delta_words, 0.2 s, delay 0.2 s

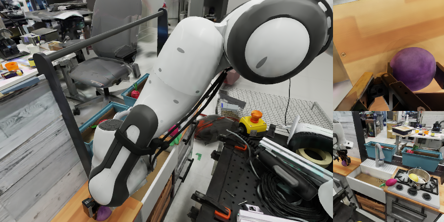R -214 663 326, -22 96 -17, -57 -27 -78, 62. Camera 695, 0 60 80, 100 0 0

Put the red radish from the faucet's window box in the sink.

R right 16 up 23 away 4 tipaway 1 open 18
